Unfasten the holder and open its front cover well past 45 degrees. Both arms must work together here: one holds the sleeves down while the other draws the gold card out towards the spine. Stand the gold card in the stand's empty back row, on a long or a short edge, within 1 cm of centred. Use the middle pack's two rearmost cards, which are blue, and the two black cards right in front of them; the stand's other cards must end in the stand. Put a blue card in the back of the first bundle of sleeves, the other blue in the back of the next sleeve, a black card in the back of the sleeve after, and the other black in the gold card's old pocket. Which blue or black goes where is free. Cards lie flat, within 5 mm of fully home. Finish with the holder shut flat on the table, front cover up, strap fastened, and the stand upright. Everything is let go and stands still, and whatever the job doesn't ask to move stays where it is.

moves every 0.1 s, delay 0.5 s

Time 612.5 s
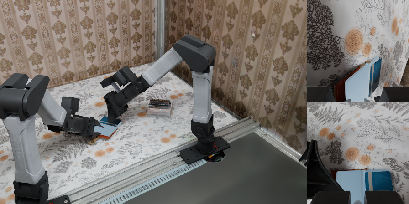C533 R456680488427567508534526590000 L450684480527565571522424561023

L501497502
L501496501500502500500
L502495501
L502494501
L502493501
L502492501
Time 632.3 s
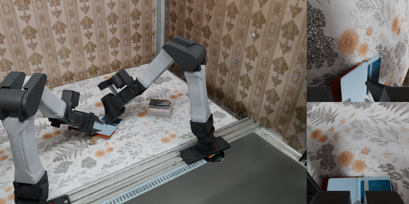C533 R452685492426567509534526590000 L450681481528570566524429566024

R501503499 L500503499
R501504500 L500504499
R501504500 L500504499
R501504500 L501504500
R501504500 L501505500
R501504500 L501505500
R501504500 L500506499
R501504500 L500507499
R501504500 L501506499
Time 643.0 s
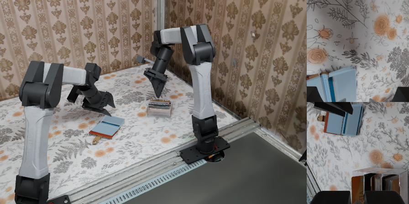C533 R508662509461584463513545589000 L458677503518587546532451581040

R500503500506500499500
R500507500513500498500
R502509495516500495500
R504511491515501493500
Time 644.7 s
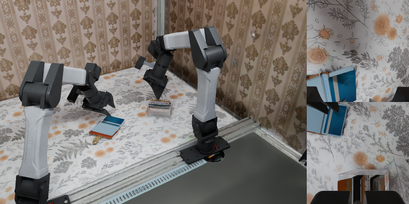C533 R508666512462592492514514598000 L458677502518587546532451581040

R502505495497500498500
R501504496
R501503498
R501503498
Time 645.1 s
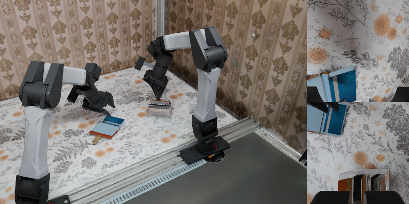C533 R508666512463593493514513598000 L458677502518587546532451581040

R501503499
R500503499
R500503499
R500502500
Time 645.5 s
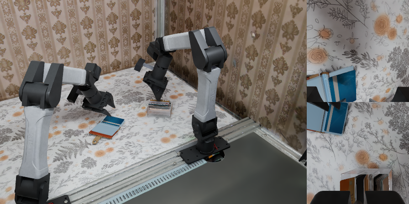C533 R508667510464593492514514598000 L458677502518587546532451581040

hold
hold
hold
hold
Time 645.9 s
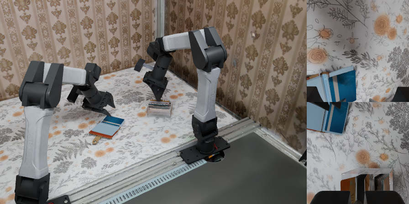C533 R508667510464593491514515598000 L458677502518587546532451581040

R500500500
R500501499
R499502499
R499502498
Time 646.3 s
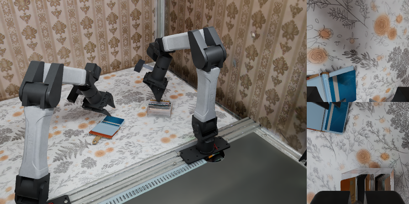C533 R508668510465593490514516598000 L458677502518587546532451581040

R499502499
R499503500
R499503501
R499502502
R499502502
R498502502
R499502502
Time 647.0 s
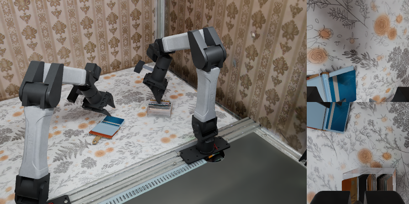C533 R508669509466593489514516598000 L458677502518587546532451581040

R499501502
R499501502
R498501502
R498501502
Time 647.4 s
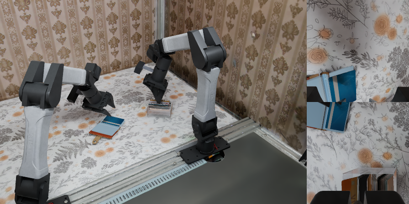C533 R508669509466593489514516598000 L458677502518587546532451581040

hold
hold
hold
R500501500
hold
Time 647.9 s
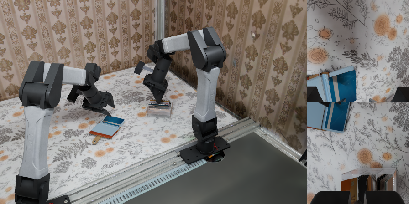C533 R508670509465593490514516598000 L458677502518587546532451581040

hold
hold
R500500501
R501500502
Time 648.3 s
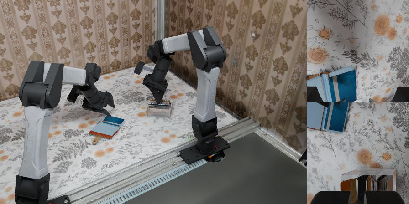C533 R508670509465593490514516598000 L458677502518587546532451581040

R501500503
R501500504
R501500505
R500500505
R500499506
R500499506
R500499506
R500499506
R500499506
R500499506
R500499506
R500499505
R500499503
R500499502
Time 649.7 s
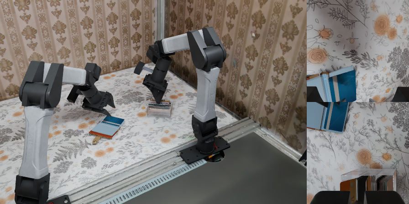C533 R508670509465593490514516598000 L458677502518587546532451581040

hold
hold
hold
hold
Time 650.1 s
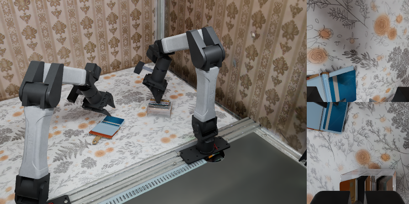C533 R508670510465593489514516598000 L458677502518587546532451581040

R499497501501501501500
R499495501502501501500
R499494501503501502500
R499492501503501502500
R499490501504501502500
R499489501504500502500
R499488498511500501500
R498488495517500500500
R500490488520501497500
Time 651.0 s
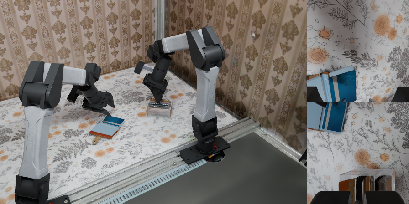C533 R508670511465593490514516598000 L458677502518587546532451581040

R502496480518502494500
R505501481518503493500
R507501483519504493500
R509503487515504494500
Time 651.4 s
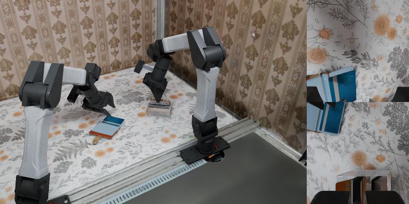C533 R507669513463593497513509599000 L458677502518587546532451581040

R509504490510504495500
R509507493507504496500
R507508492506503497500
R505507491506502498500
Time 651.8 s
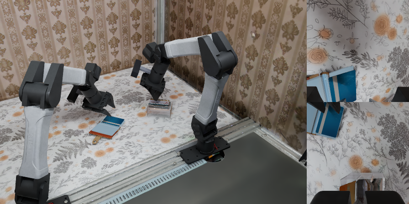C533 R505667510465592517511486598000 L458677502518587546532451581040

R505506490506502498500
R505506491504501499500
R505506491
R504506492
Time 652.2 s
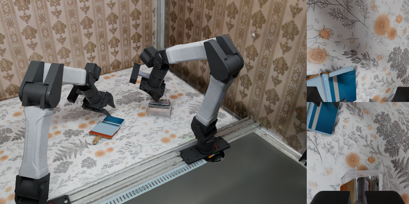C533 R506668509469591529512474596000 L458677502518587546532451581040

R503506491
R503506491
R503507490
R503506490
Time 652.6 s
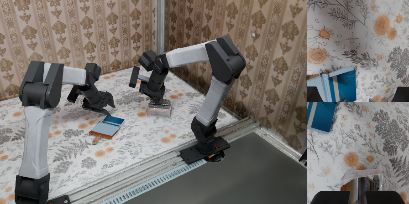C533 R506669509471589534512468594000 L458677502518587546532451581040

R503506490
R503506490
R503506490
R503506489
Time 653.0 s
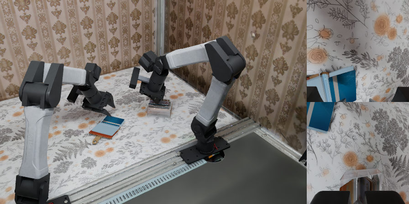C533 R506670510471589535513467594000 L458677502518587546532451581040

R503506489
R503505491
R502502495
R500499497
R500498499
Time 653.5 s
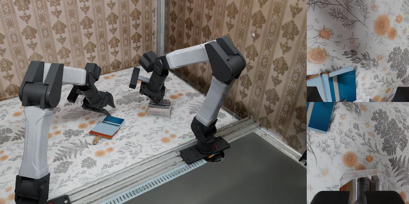C533 R506670510471589536513466593000 L458677502518587546532451581040

hold
hold
hold
R500500501
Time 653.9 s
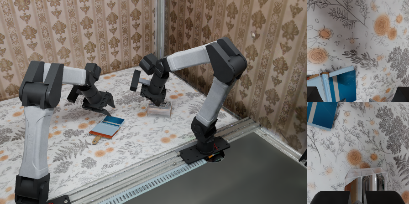C533 R507672508472589535513468594000 L458677502518587546532451581040

R500500502
R501499503
R500499504
R500499504
R499498505
R500498507
R500498508
R500498509
R499498509
R498497510
R497497510
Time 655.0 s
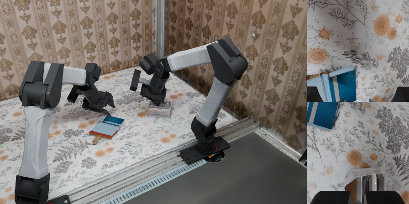C533 R507672507471589535513467594000 L458677502518587546532451581040

R497497510
R496497511
R496497512
R496497512
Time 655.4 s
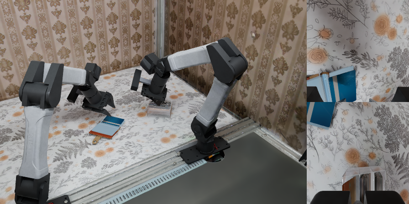C533 R508671508472589536513467593000 L458677502518587546532451581040

R496497512
R496497512
R496496511
R496496510
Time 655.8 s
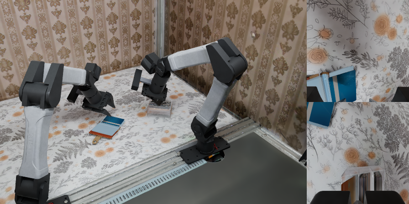C533 R509672509472589535513467594000 L458677502518587546532451581040

R496497510
R496496510
R496496510
R496497507
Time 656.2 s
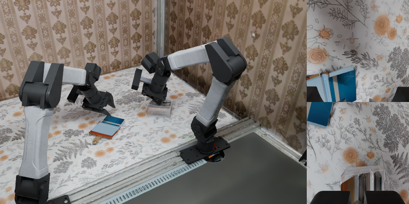C533 R509672510472589535513467594000 L458677502518587546532451581040

R497498504
R497499502
R498499502
R498499501
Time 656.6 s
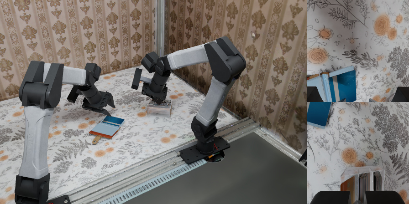C533 R509671511472589535513468594000 L458677502518587546532451581040

hold
hold
hold
hold
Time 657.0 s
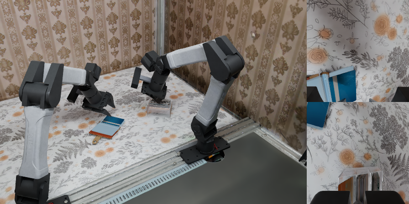C533 R508671512472589535512467594000 L458677502518587546532451581040

L498500501503506497460
L496499502506512494460
L496500501507517492476
L494503496505520491500
L497503494506523490500
L500505493506525490500
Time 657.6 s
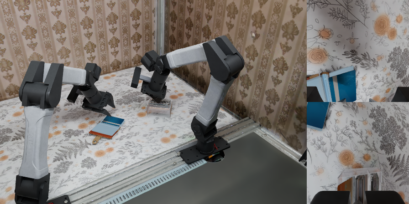C533 R508671512471589535512467594000 L458677502518587546532451581040

L501510491506525490500
L501513492506525490500
L500511494507525490500
L500509495508525489500
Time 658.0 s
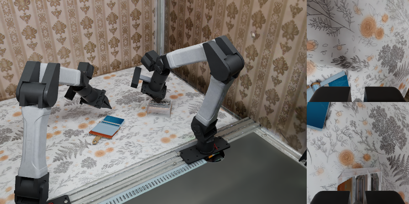C533 R508671512471589535512467594000 L456674506530580551538441571000

L500506500510525489500
L500501503512525488500
L501498502510519491500
L500499499509517491500
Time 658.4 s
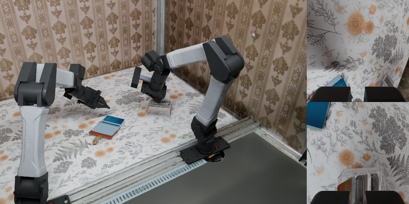C533 R508671512471589535512467594000 L454675506548573548546432557000

L500501499508518491500
L499502501507515492500
L497505502508516492500
L496504501509517491500
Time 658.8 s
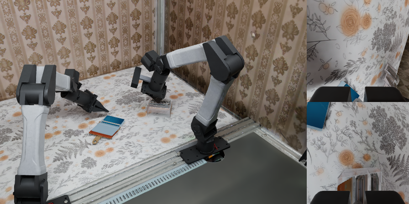C533 R508671512471589535512467594000 L453678506562566542549425544000

L497503502509515492500
L498502501508510494500
L499500501506506496500
L500499501504504497500
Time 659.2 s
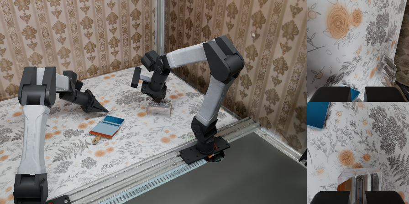C533 R508671512471589535512467594000 L453679506574558534549419531000

L499500502503503498500
L499501502501502498500
L499502500
L499502500
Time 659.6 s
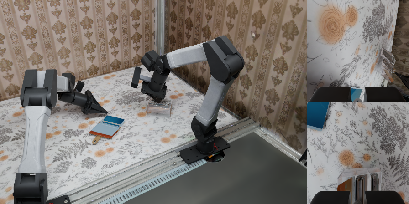C533 R508671512471589535512467594000 L452680506581552528547414521000

hold
hold
hold
hold
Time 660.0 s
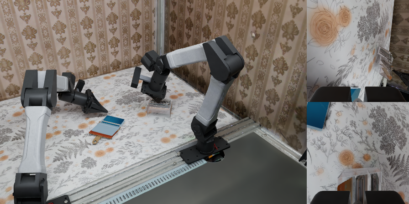C533 R508671512471589535512467594000 L452679506583549527546413517000

R500498500
R500497501501500501500
R500496501
R501496500502500501500
R501495500
R500493500502500502500
R500492499502500503500
